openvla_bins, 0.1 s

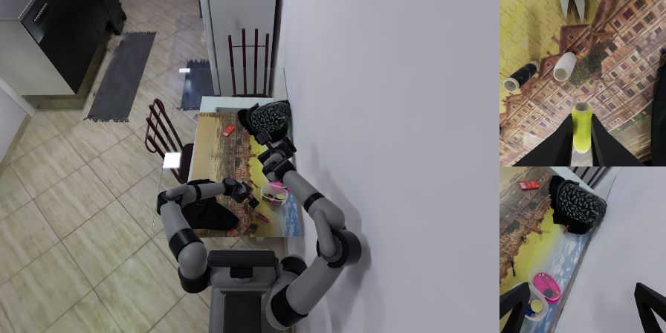R 102 -72 1049, 1 -39 92, 80 -55 -24, 89. L -40 170 1389, 5 50 86, -69 64 -33, 14. Camera 1352, 0 -51 -86

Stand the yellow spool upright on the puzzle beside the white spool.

128 128 128 128 128 128 252 126 132 133 129 129 134 32
